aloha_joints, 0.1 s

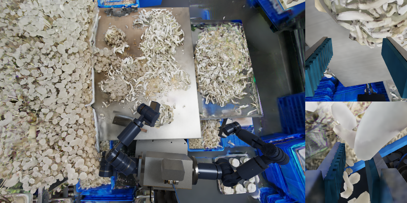R joints 37 57 95 109 123 -34 -38, 283 -495 -111, -11 -4 -99, -92 37 9, 17. L joints -84 116 -123 78 -37 75 -109, 340 80 165, -8 -34 -94, 98 -22 0, 44. Camera 290 123 1242, 15 1 -99, 8 -100 1
[-1.463, 2.025, -2.144, 1.353, -0.652, 1.316, -1.900, 0.48, 0.643, 1.000, 1.658, 1.910, 2.143, -0.587, -0.655, 0.18]

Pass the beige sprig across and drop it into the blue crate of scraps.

[-1.463, 2.025, -2.144, 1.353, -0.652, 1.316, -1.900, 0.47, 0.460, 1.009, 1.569, 1.879, 2.070, -0.426, -0.651, 0.16]
